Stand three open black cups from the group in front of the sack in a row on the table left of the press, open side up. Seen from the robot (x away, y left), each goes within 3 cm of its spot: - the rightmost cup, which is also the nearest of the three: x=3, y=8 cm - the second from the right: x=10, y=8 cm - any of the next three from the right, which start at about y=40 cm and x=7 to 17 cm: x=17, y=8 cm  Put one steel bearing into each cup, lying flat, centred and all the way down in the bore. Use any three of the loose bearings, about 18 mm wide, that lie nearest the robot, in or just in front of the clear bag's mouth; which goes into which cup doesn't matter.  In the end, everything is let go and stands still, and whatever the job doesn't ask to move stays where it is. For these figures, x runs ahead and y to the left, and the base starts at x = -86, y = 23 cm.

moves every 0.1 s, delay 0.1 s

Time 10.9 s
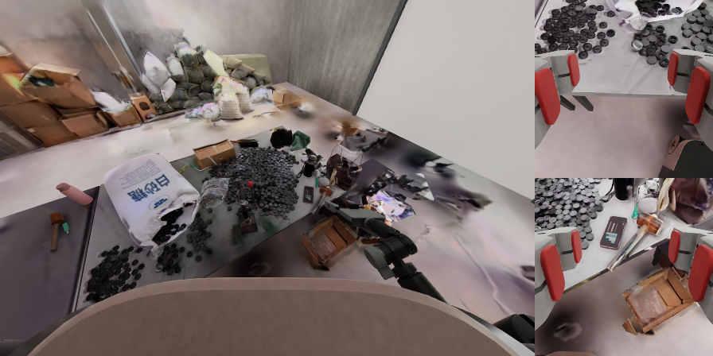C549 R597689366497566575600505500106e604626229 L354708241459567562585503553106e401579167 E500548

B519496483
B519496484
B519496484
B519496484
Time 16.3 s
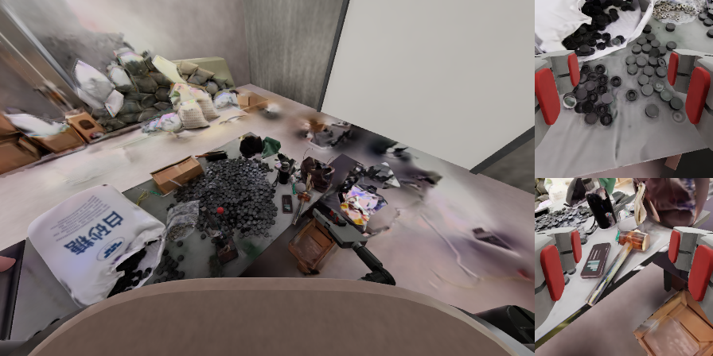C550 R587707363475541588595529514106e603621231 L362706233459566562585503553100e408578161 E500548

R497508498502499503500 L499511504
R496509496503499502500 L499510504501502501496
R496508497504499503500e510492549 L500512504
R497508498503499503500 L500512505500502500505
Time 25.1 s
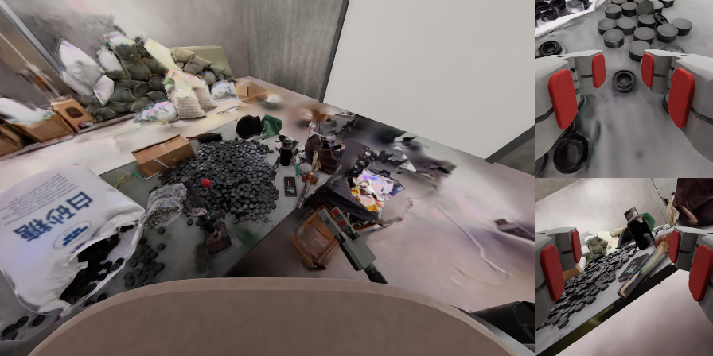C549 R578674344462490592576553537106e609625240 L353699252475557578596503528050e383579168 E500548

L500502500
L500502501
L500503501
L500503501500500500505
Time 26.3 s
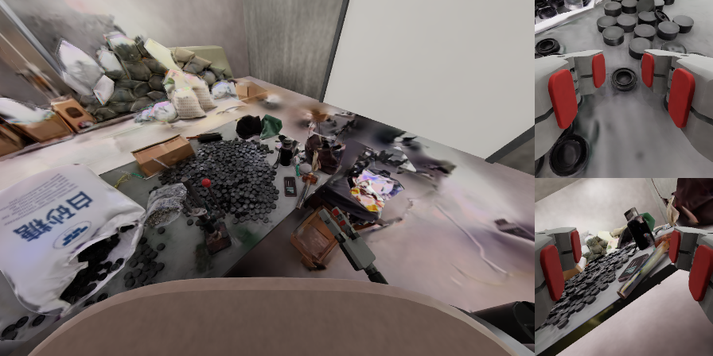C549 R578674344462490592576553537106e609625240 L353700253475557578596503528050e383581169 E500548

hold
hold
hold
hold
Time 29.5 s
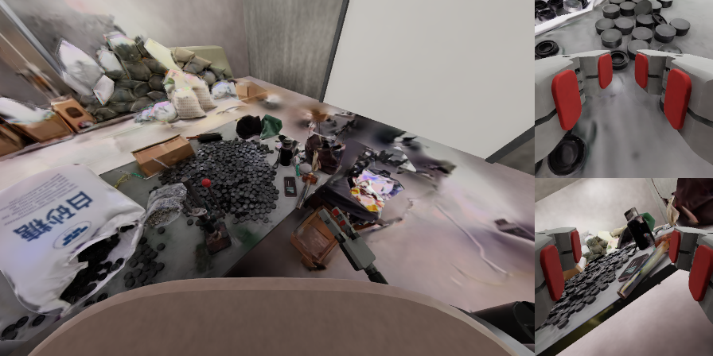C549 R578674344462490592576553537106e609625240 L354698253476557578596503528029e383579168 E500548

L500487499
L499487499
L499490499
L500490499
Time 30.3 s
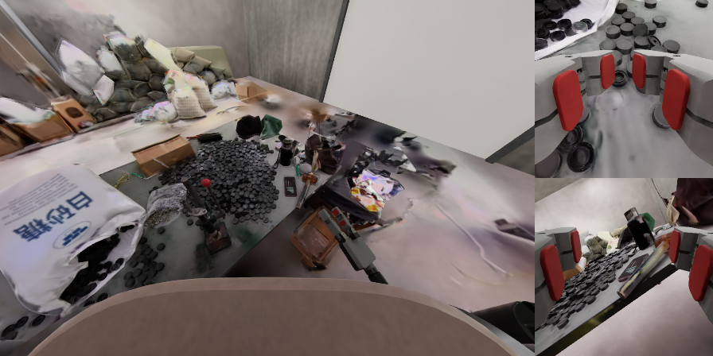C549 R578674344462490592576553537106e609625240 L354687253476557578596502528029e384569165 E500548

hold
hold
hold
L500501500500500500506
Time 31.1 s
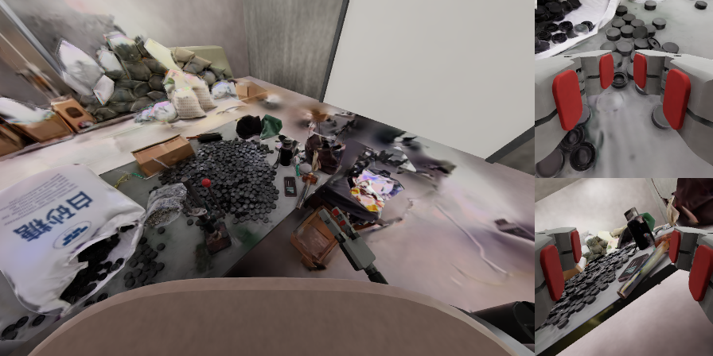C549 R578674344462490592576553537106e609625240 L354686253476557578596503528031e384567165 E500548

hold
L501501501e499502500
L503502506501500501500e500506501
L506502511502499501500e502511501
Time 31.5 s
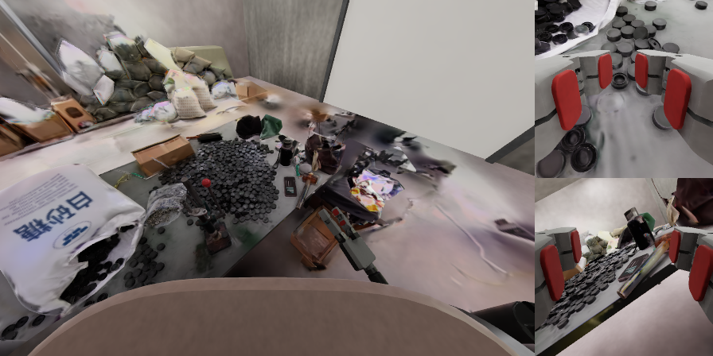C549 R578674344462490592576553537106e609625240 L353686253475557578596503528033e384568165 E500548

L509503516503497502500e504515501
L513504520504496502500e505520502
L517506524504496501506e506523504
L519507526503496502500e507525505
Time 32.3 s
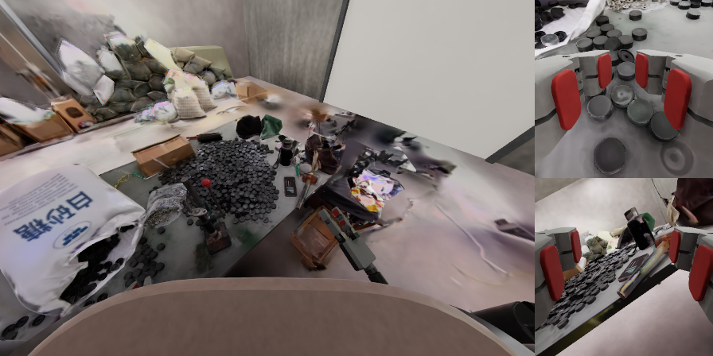C549 R578674344462490592576553537106e609625240 L369692272465550579593507536033e389585168 E500548

L539508530499498498500e509526512
L542507530499500497505e509525513
L543505528498501496500e508522512
L541503525498502497500e508519512
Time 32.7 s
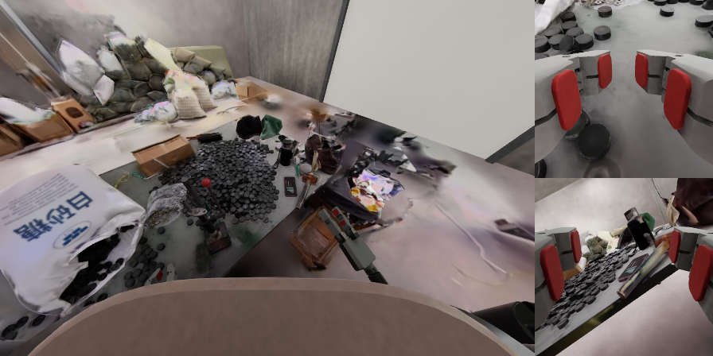C549 R578674344462490592576553537106e609625240 L386695284466553577593506537031e393596173 E500548

L537502522498503497500e507516511
L533500518498503497506e505514509
L524499513e504510507
L514500508500501499500e503506504
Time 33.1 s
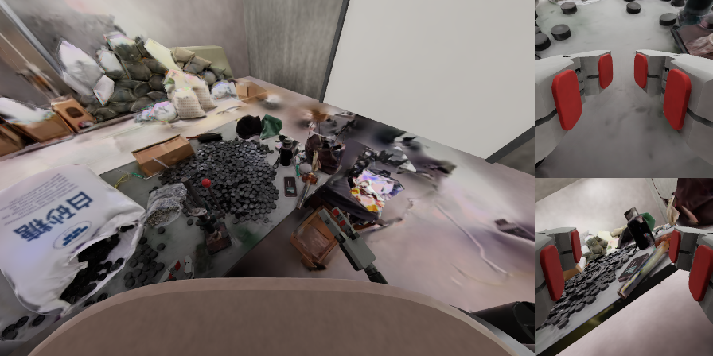C549 R578674344462490592576553537106e609625240 L400695292471557577594504533029e395602177 E500548

L505500503500501499505e500501501
hold
hold
hold
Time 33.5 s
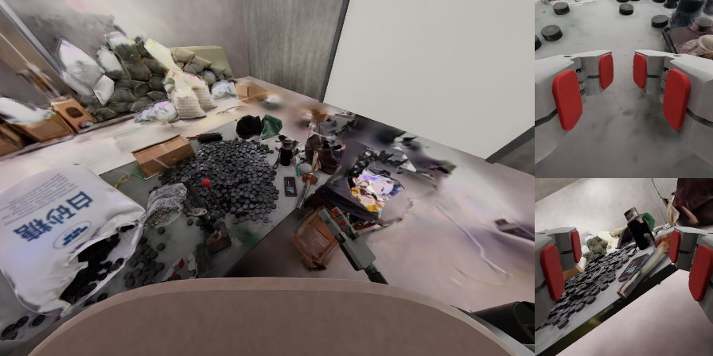C549 R578674344462490592576553537106e609625240 L403695293471557577594503533028e396603178 E500548

L500500500500500500505
hold
hold
hold
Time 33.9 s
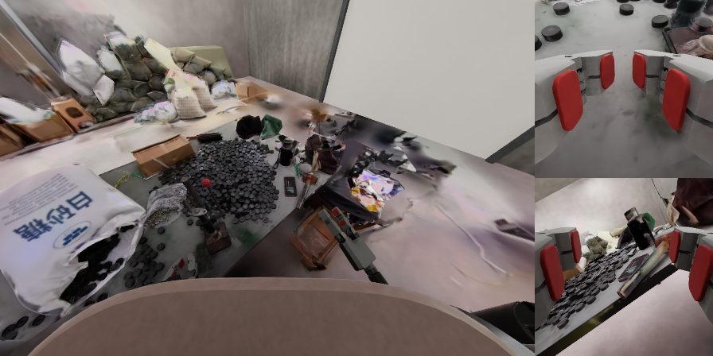C549 R578674344462490592576553537106e609625240 L403695293471557577594503533028e396603178 E500548

hold
hold
hold
L500501500500500500506
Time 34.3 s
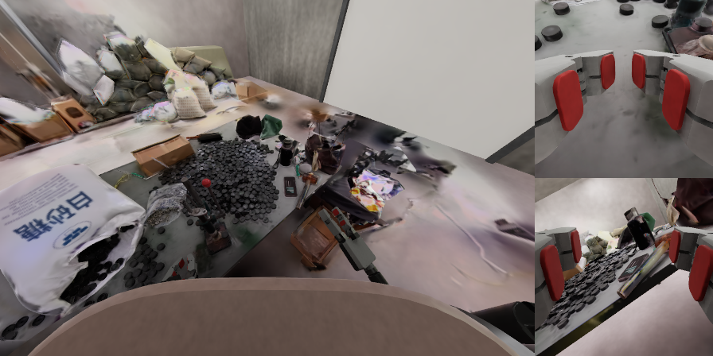C549 R578674344462490592576553537106e609625240 L403695293471557577594503533029e396603178 E500548

hold
L496501494500499501500e500499498
L486500478499496502500e500493493
L476497460500493504500e500486488
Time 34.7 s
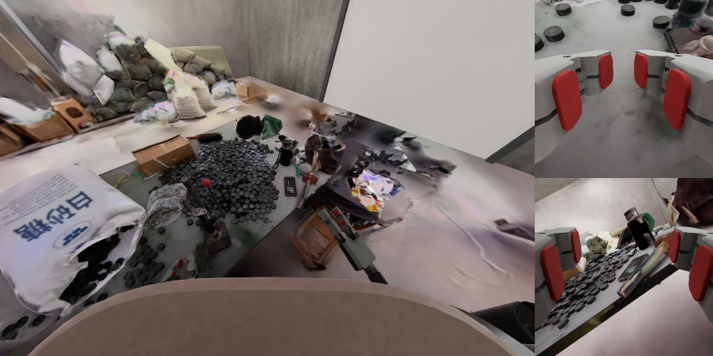C549 R578674344462490592576553537106e609625240 L401695291470557577594504534032e396602177 E500548

L470489449502491505500e501481484
L472478447504491504500e501477483
L479469452506492503505e501476483
L487466461507494502500e501477486
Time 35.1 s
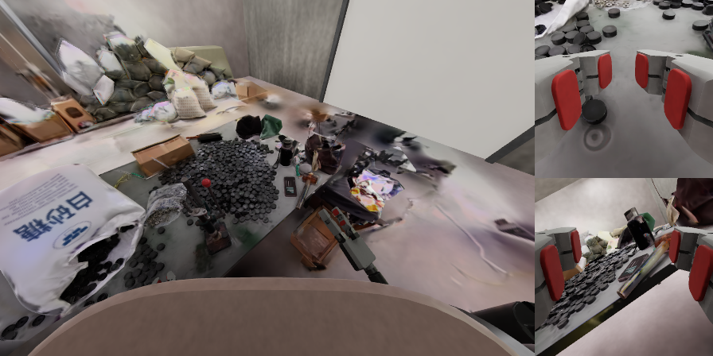C549 R578674344462490592576553537106e609625240 L388687271456551574588507547033e396594171 E500548

L493468471507496500500e500481489
L497479483505498500500e500488493
L500493493502500500506e500496498
hold
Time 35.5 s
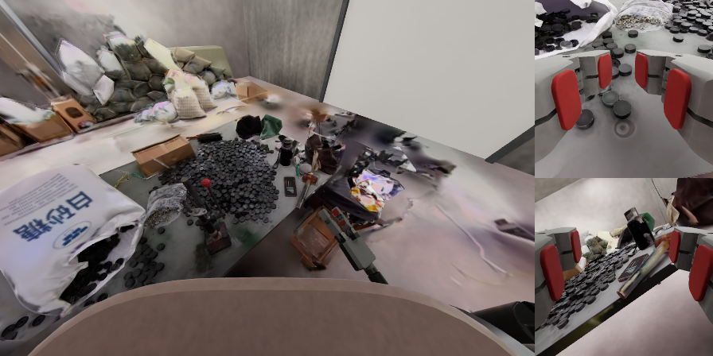C549 R578674344462490592576553537106e609625240 L385676261452544576585504552033e396587167 E500548

hold
hold
hold
hold
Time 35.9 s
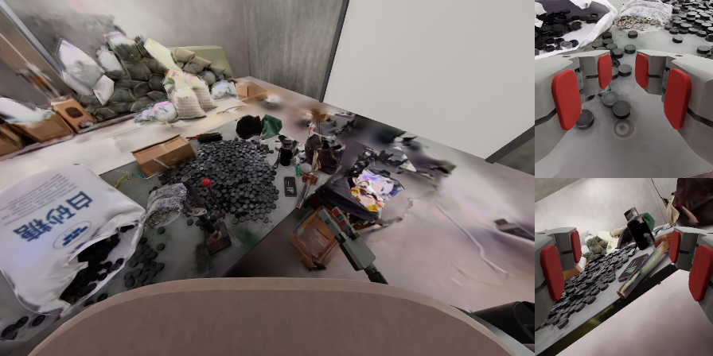C549 R578674344462490592576553537106e609625240 L385676260452544576585504552032e396587167 E500548

hold
L500500500500500500505
hold
hold
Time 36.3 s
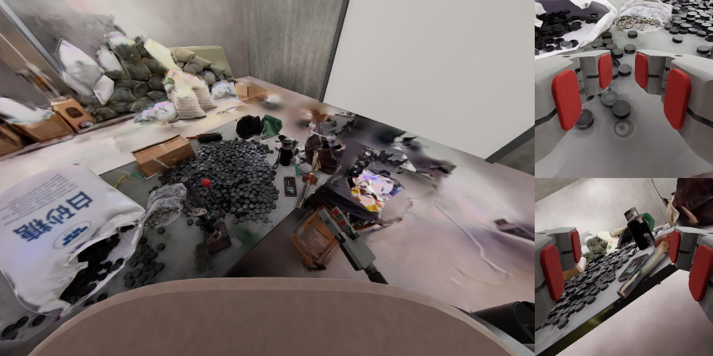C549 R578674344462490592576553537106e609625240 L385676260452544576585504552030e396587167 E500548

hold
L500501500500500500506
L500500500500500500540
L500499500500500500540
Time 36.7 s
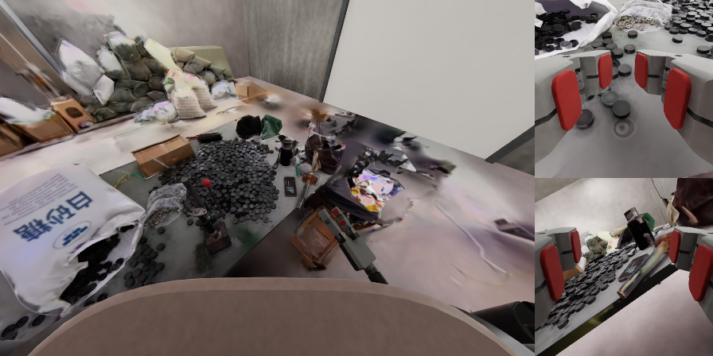C549 R578674344462490592576553537106e609625240 L385676260452544576585504552045e396587167 E500548

L500500500500500500540
L500500500500500500535
L500499500500500500517
L500499500
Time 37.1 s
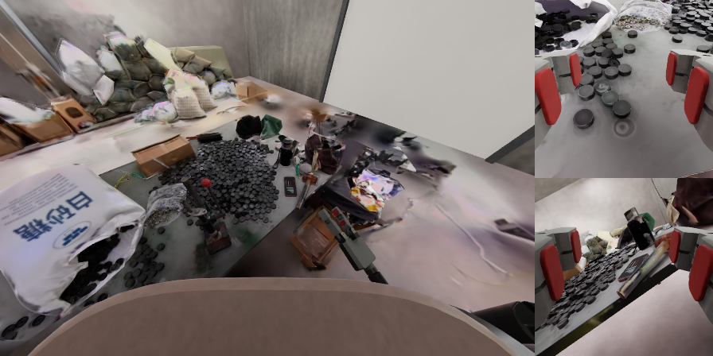C549 R578674344462490592576553537106e609625240 L385676260452544576585504552105e396587167 E500548

hold
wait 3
L499500500500500500460
L498500500500500500460
L498500500500500500485
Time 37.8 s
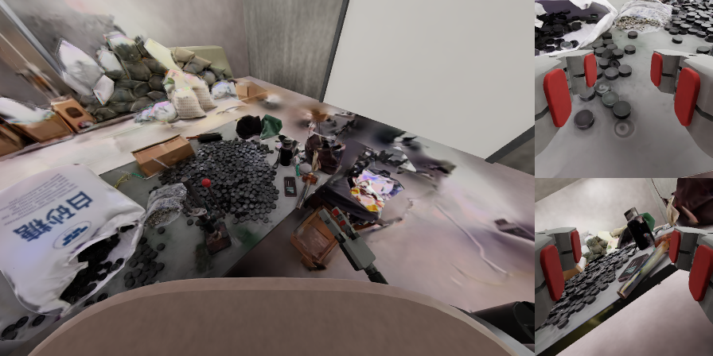C549 R578674344462490592576553537106e609625240 L385676260452544576585504552064e396587167 E500548

L497500500500500500491
L497500500500500500513
L497501500
L499501500
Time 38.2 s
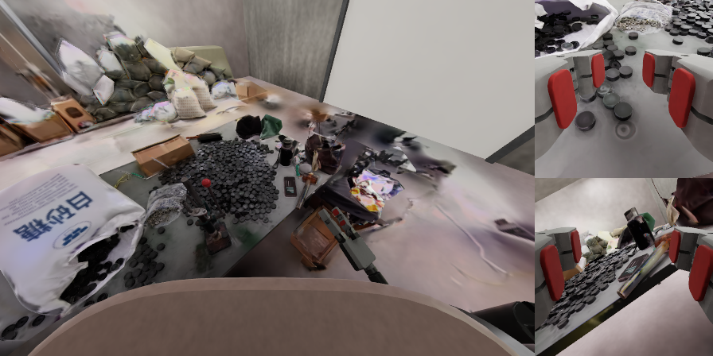C549 R578674344462490592576553537106e609625240 L384675260452544576585504552052e395586167 E500548

hold
hold
hold
hold
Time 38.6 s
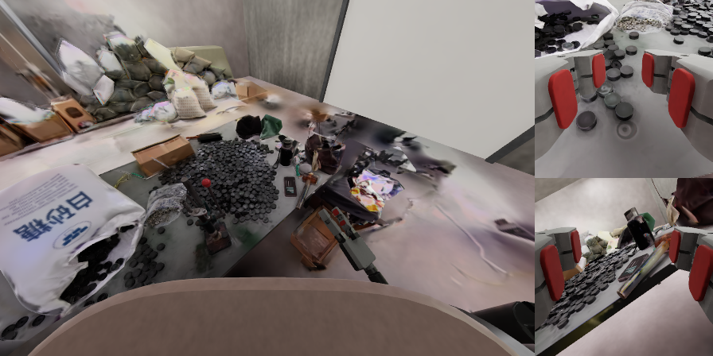C549 R578674344462490592576553537106e609625240 L384675260452544576585504552051e395586167 E500548

hold
hold
hold
hold
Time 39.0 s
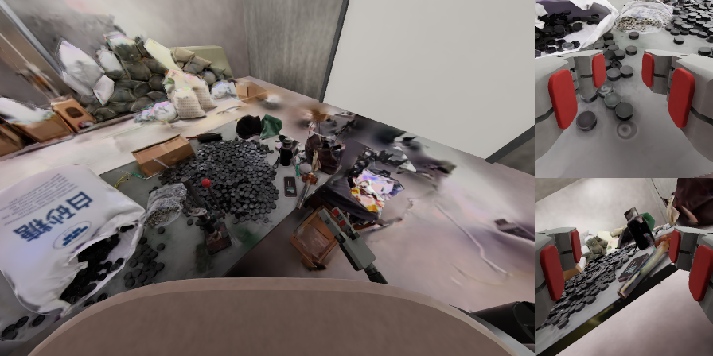C549 R578674344462490592576553537106e609625240 L384675260452544576585504552051e395586167 E500548

hold
hold
hold
hold
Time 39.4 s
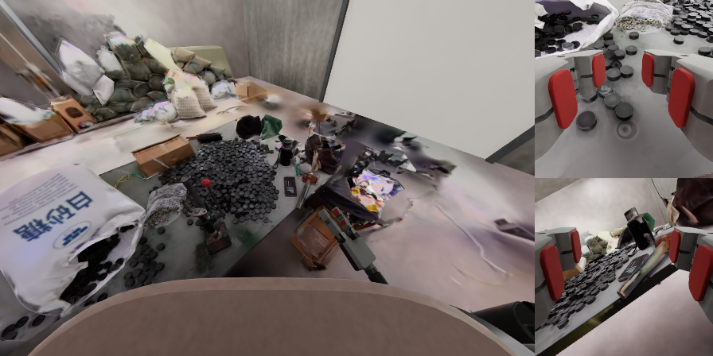C549 R578674344462490592576553537106e609625240 L384675260452544576585504552051e395586167 E500548

hold
hold
hold
hold
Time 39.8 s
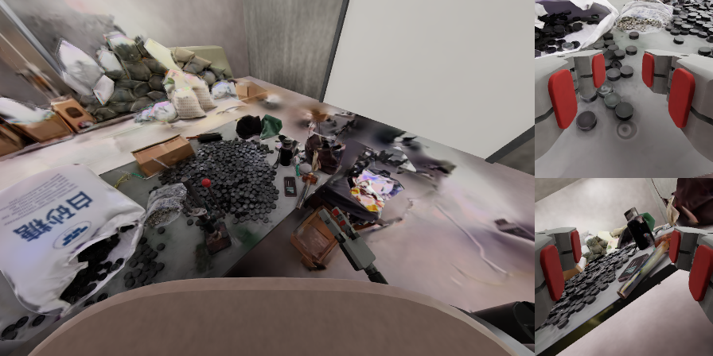C549 R578674344462490592576553537106e609625240 L384675260452544576585504552051e395586167 E500548

hold
hold
hold
hold
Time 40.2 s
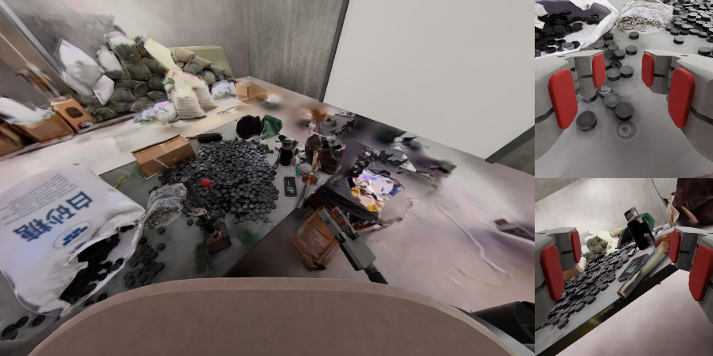C549 R578674344462490592576553537106e609625240 L384675260452544576585504552050e395586167 E500548

hold
hold
L499503498500501500500e496501501
L498512496500506499500e484501503
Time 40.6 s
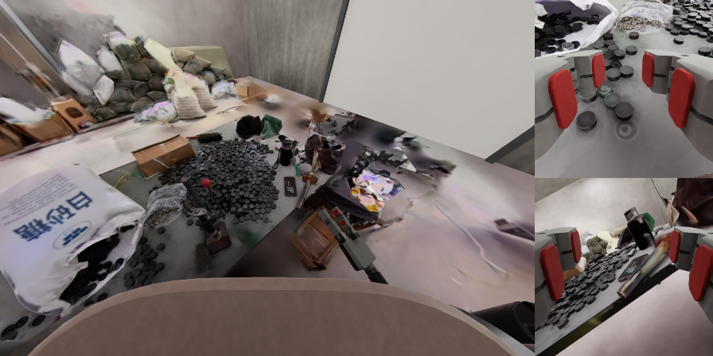C549 R578674344462490592576553537106e609625240 L384676260452544576585504552050e394586167 E500548

L493522493500511498500e470501506
L482528490499514498500e459502511
L468531490498515498500e453501516
L453529494498514500500e453500520
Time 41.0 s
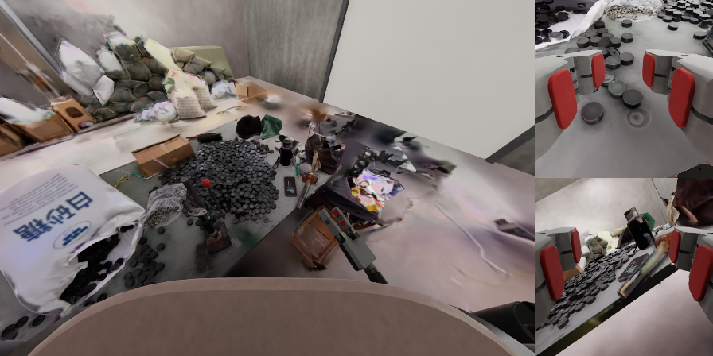C549 R577675345462490592576553537106e608626242 L378687259466546582593500538050e381588173 E500548

L441523501498513502500e454500524
L439515508498510502500e460498524
L447508511498507502500e470497520
L466503509499504502500e483498513
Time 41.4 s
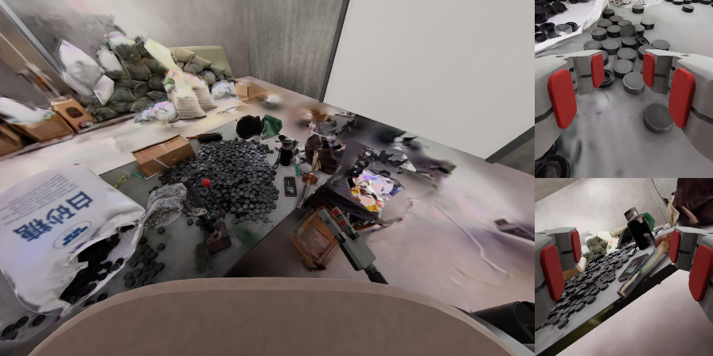C549 R577675345462490592576553537106e608626242 L355695259480548585598502522050e364588182 E500548

L488500504e494501505
L498500501
hold
hold
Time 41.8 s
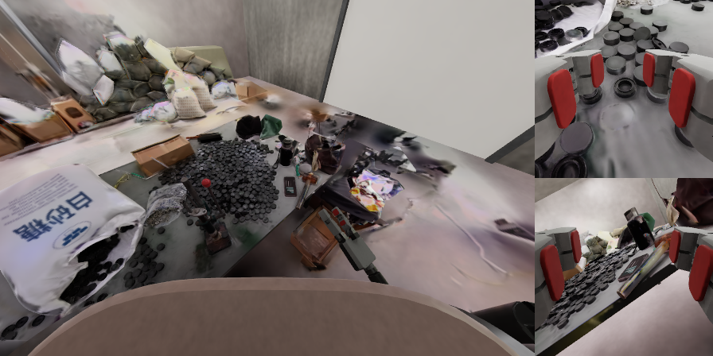C549 R578674344462490592576553537106e609625240 L349694259481548586598504520050e360586182 E500548

hold
hold
hold
hold
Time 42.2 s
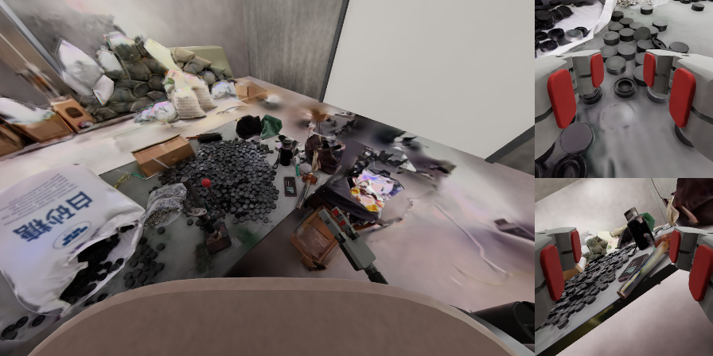C549 R578674344462490592576553537106e609625240 L349694259481548586598504520051e360586182 E500548

hold
hold
hold
hold
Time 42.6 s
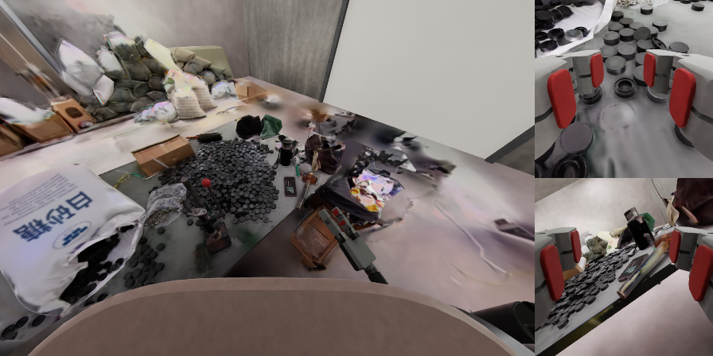C549 R578674344462490592576553537106e609625240 L349694259481548586598504520052e360586182 E500548

hold
hold
hold
hold
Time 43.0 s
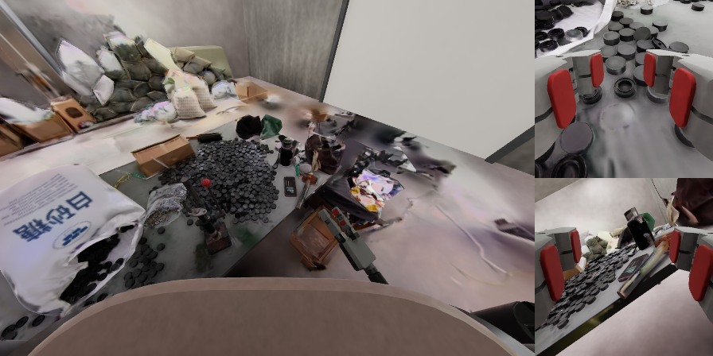C549 R578674344462490592576553537106e609625240 L349694259481548586598504520052e360586182 E500548

hold
hold
hold
hold
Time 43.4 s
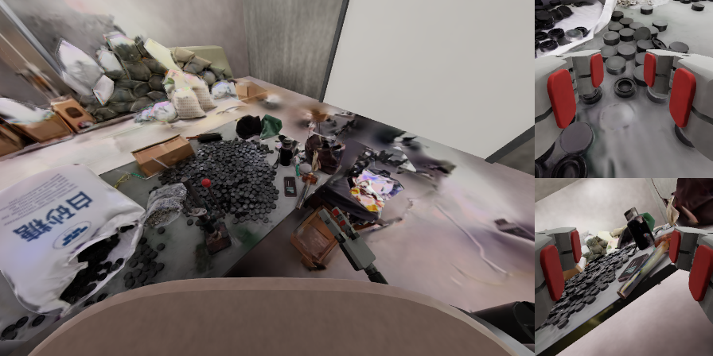C549 R578674344462490592576553537106e609625240 L349694259481548586598504520053e360586182 E500548

hold
hold
hold
hold
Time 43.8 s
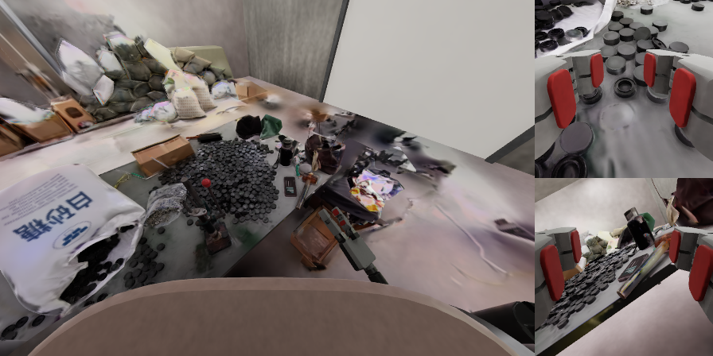C549 R578674344462490592576553537106e609625240 L349694259481548586598504520053e360586182 E500548

hold
hold
hold
hold
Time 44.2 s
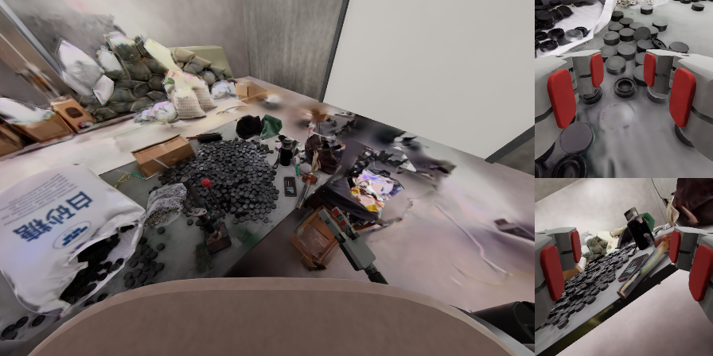C549 R578674344462490592576553537106e609625240 L349694259481548586598504520053e360586182 E500548

hold
hold
hold
hold
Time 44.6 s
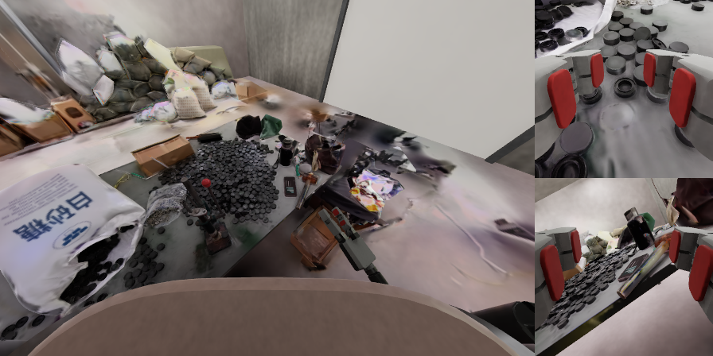C549 R578674344462490592576553537106e609625240 L349694259481548586598504520053e360586182 E500548

hold
hold
hold
hold
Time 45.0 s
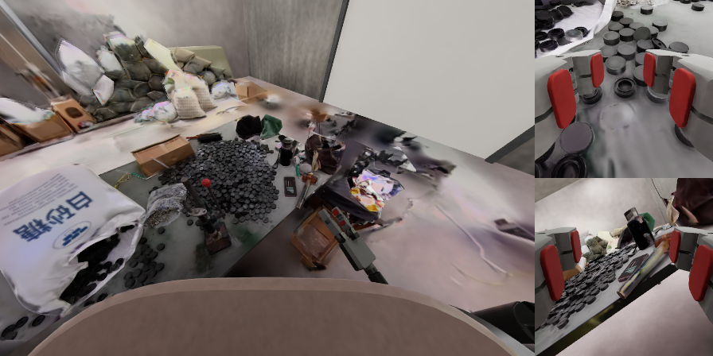C549 R578674344462490592576553537106e609625240 L349694259481548586598504520053e360586182 E500548

hold
hold
hold
hold
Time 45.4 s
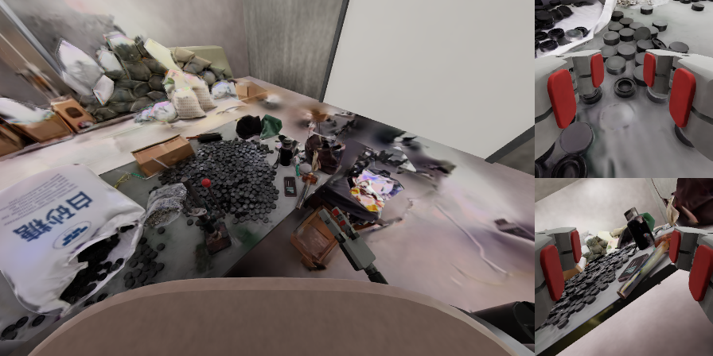C549 R578674344462490592576553537106e609625240 L349694259481548586598504520053e360586182 E500548

hold
hold
hold
hold
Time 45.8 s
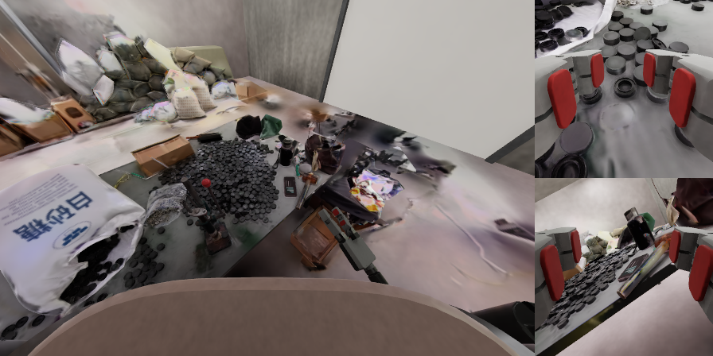C549 R578674344462490592576553537106e609625240 L349694259481548586598504520053e360586182 E500548

L500501501500500500461
L500502502500500500462
L501503502
L501503502
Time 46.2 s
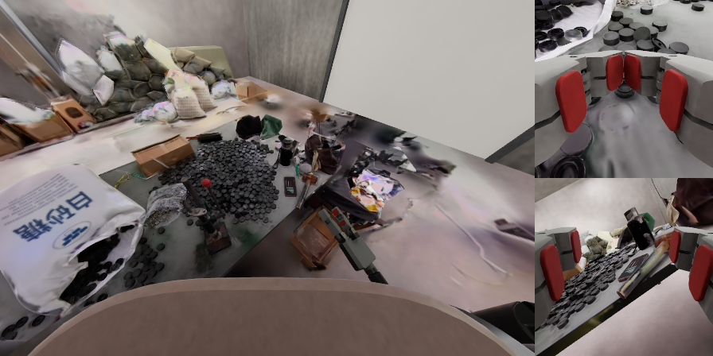C549 R578674344462490592576553537106e609625240 L349694260481548586598504520012e360586182 E500548

L500503502
L500503502
L500505502
L500508502
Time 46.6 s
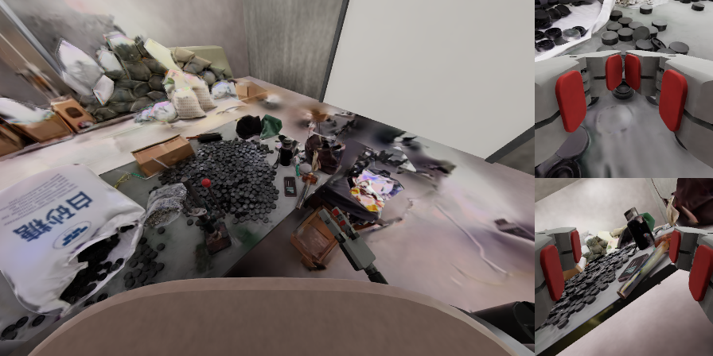C549 R578674344462490592576553537106e609625240 L349695261481548586598504519014e361587183 E500548

L500509502
L500507502
L500506501
L500504500
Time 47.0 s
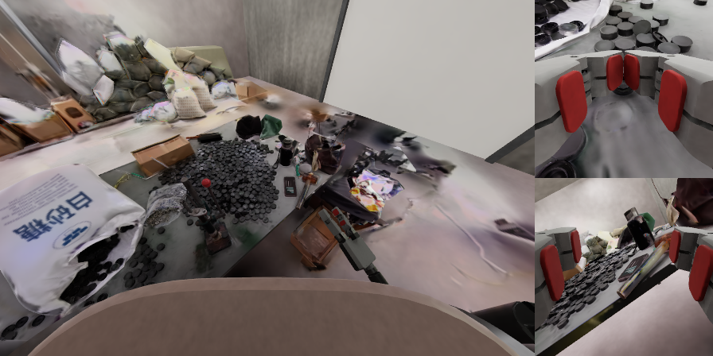C549 R578674344462490592576553537106e609625240 L349699261481548586598504519013e362590184 E500548

L501503498
L503503496
L505502494
L505501492
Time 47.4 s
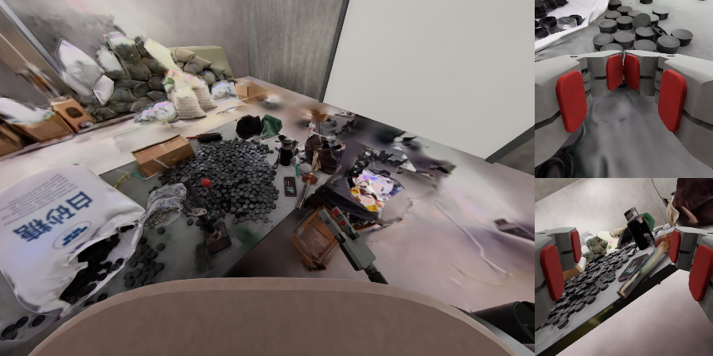C549 R578674344462490592576553537106e609625240 L350700260481549585598504519013e363591184 E500548

L506501490
L507501489
L506501492
L506501491
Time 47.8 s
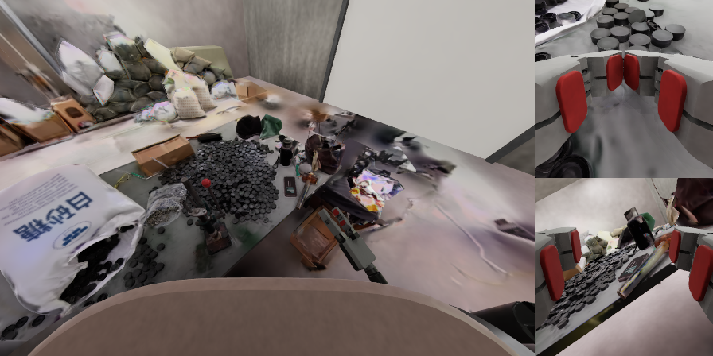C549 R578674344462490592576553537106e609625240 L352700255481549585598504519013e366592182 E500548

L507501489
L506501491
L506501492
L507501490
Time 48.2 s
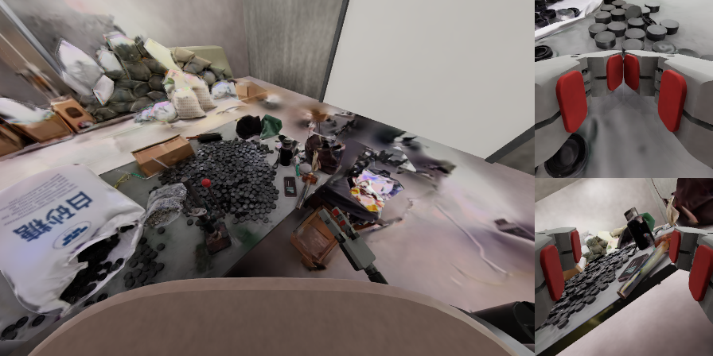C549 R578674344462490592576553537106e609625240 L355700251481549585598504519013e368593181 E500548

L506501491
L506501491
L507501489
L505501491
